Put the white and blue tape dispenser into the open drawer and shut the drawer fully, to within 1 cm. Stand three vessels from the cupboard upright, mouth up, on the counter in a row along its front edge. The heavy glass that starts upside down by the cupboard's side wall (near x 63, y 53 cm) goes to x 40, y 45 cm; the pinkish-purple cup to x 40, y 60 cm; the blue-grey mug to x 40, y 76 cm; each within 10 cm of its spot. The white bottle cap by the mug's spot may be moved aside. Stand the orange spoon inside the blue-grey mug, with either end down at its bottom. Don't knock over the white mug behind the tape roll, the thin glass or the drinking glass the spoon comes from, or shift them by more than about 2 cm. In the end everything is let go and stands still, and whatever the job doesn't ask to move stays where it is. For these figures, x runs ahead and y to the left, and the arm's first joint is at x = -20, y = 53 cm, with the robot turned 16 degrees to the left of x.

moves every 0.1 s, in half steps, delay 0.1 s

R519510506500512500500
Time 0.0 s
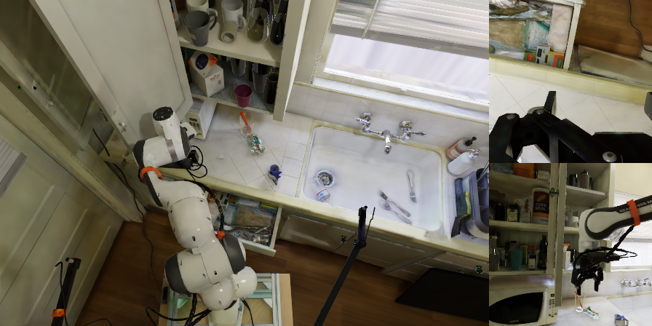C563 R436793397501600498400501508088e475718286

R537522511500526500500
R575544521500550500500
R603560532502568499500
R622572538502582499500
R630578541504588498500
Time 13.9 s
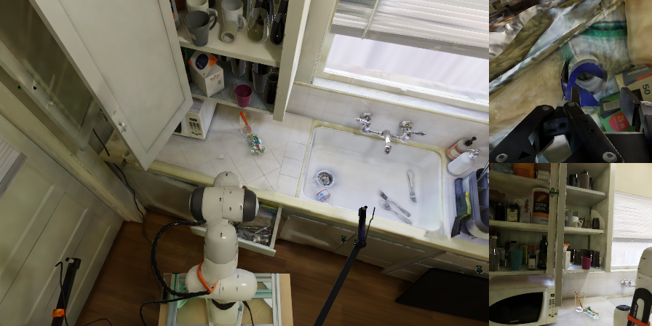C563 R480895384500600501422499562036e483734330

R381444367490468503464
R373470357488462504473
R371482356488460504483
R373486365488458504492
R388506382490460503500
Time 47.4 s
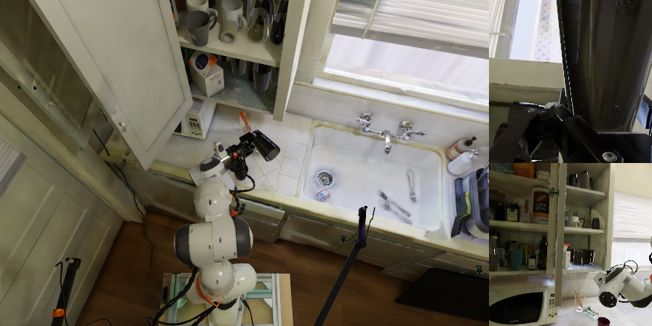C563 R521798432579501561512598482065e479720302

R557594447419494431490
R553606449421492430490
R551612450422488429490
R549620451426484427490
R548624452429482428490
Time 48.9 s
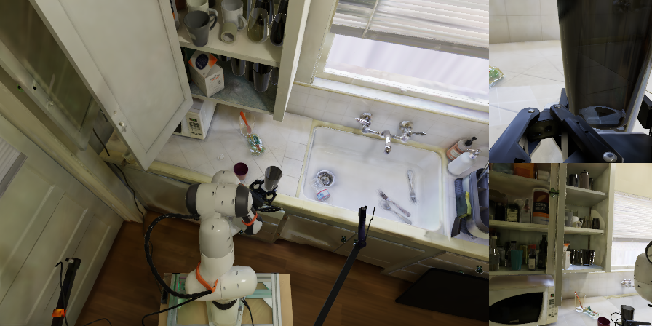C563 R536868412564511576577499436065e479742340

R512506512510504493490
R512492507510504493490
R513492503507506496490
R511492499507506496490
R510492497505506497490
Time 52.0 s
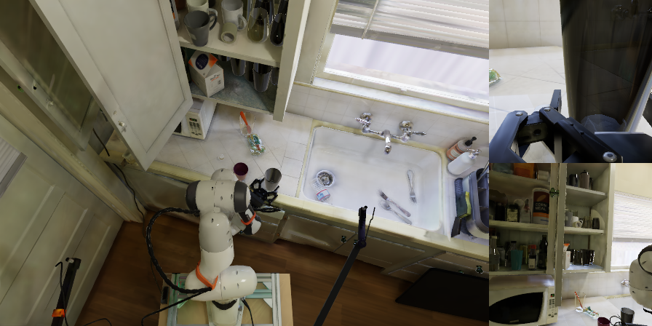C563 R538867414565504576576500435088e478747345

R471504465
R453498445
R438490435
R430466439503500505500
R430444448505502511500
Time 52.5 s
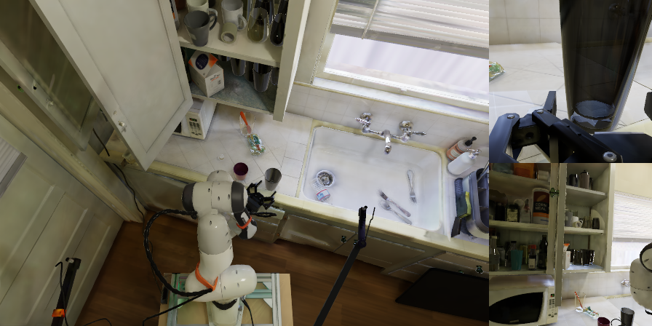C563 R531867405566506575575499434088e476742340

R437398482508506521500
R445360511511510530500
R452334533510512538500
R454316543509514540500
R453312545511514546500
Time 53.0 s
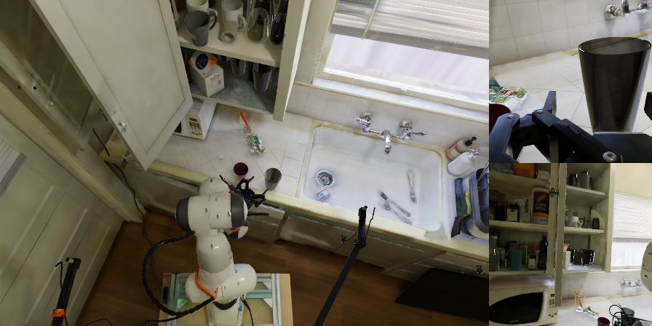C563 R522850406568512572571514431088e476729322

R453314545513514549500
R452320553521514556500
R452322562526516561500
R452328571532516569500
R451334578536518573500
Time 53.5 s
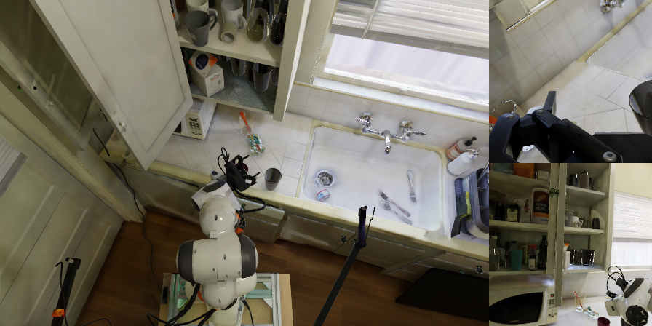C563 R511813416568530567547552429088e483718286

R453340581539518579500
R455346585540520581500
R457350588542520580500
R456352591543520582500
R453354595544522583500
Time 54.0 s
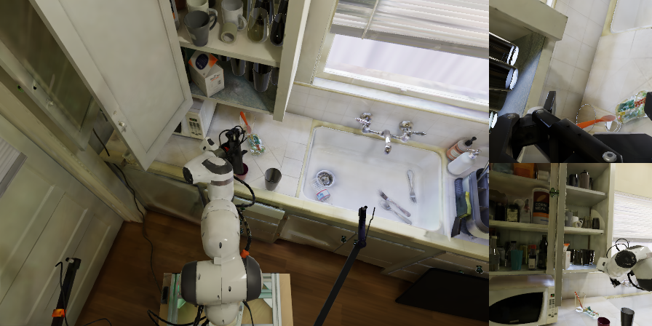C563 R502785427558544569505582443088e486718274

R450354596542522584500
R446350598538522586490
R443350602536520585490
R440352608531518585492
R435354612528516584500
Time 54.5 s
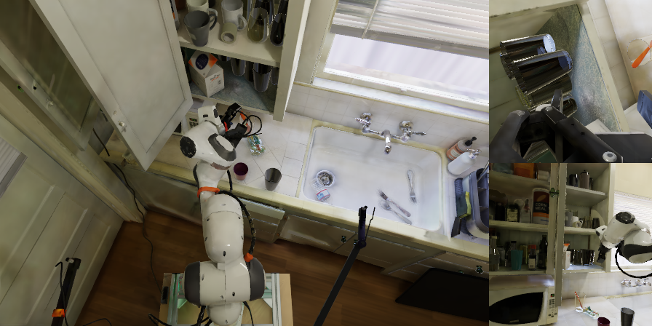C563 R490752440535554576443577471077e487718276

R431356617526516583500
R427354619523514582500
R426354621523512582500
R424354622522512581500
R426366617521506570500
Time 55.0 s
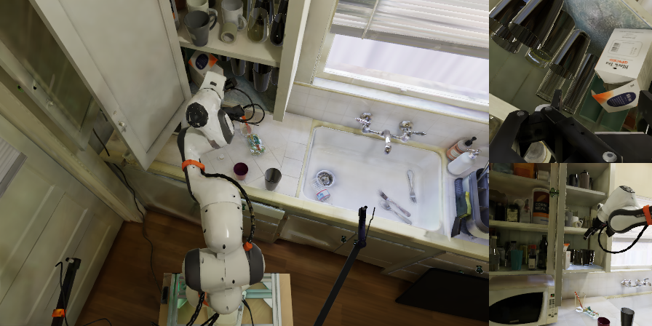C563 R476722453507555583407533486078e486718286

R426376612520500559500
R433398604518492545500
R439412597518488531500
R452438584515488517500
R464458571512490505500
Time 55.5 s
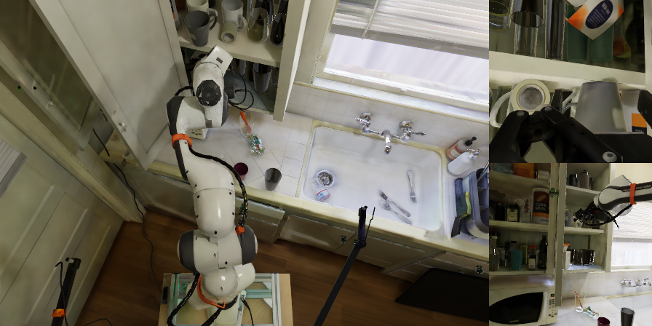C563 R466702463487545588401500485078e482719297

R475480557508494498500
R484494548504496494500
R491504540503498492500
R494508537502498490500
R495510534502498490500
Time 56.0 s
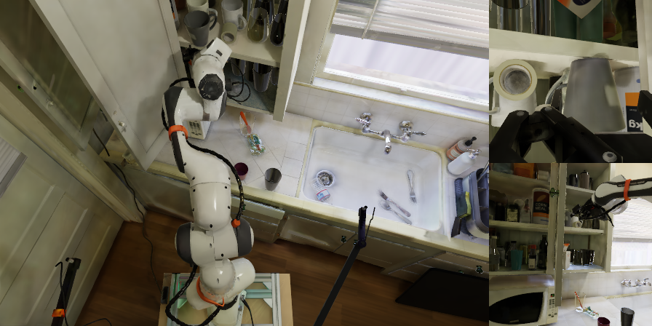C563 R463697467482541590402496482078e479720303

R494512532500498491500
R495512529501500493500
R495510522
R498506514
R503500505
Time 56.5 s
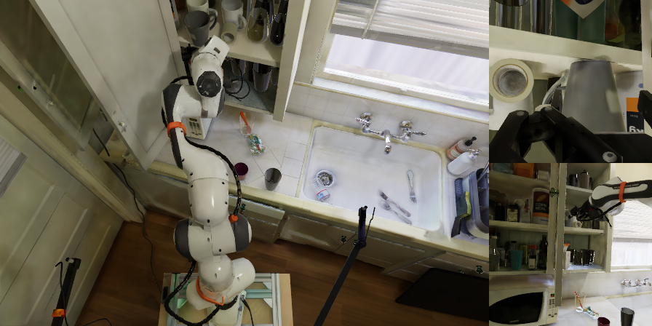C563 R461699472483541590402500481078e478721306

R506496499
R506496495
R504498496
R500502496
R497502495
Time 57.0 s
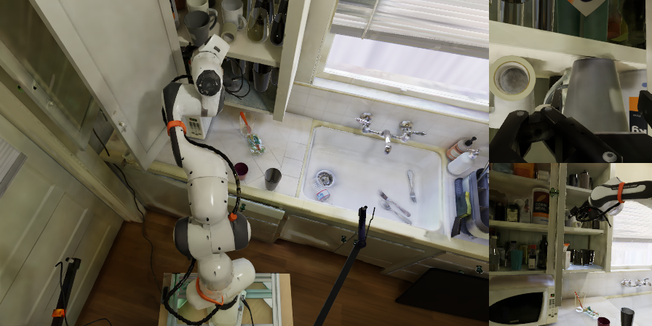C563 R462698472484540590402500482078e478721307

R497502495
R497502495
R497504495
R497504495
R494508510498496501500
R490514525
R486522545499494498500
R485528563499494498500
R485526572
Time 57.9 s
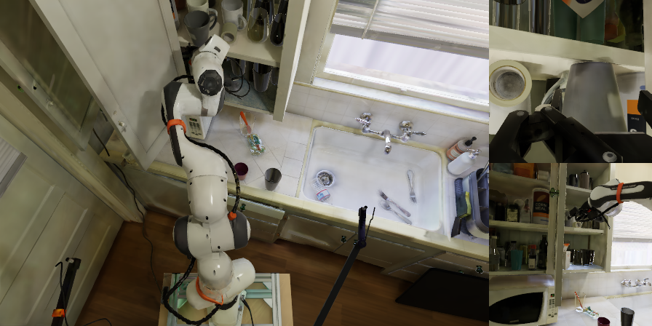C563 R461700474481541589402499480078e477722309

R485522577
R484518575
R483516573
R484512562
R488508553
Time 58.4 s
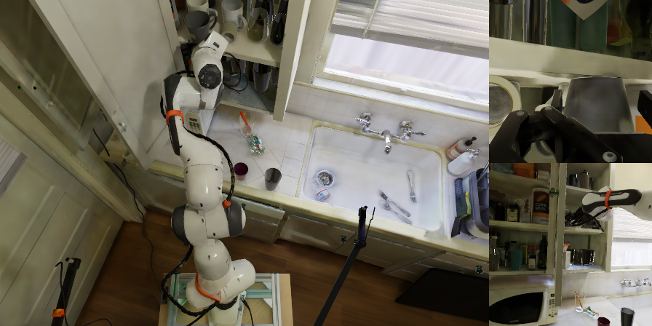C563 R459706484481541589402500479078e474726318

R491502536
R492496524
R492494515
R491494509
R492498506
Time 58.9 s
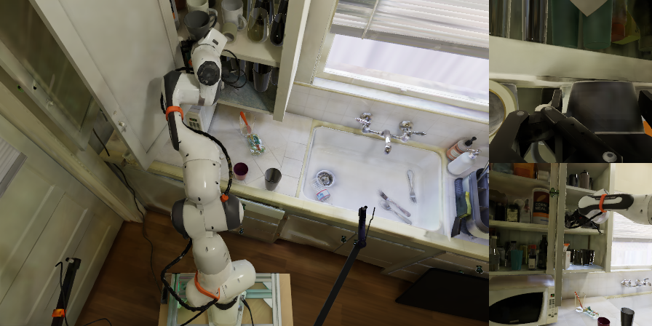C563 R458707489481540590402500480078e472729324

R492500506
R495502507
R496502506
R498500505
hold
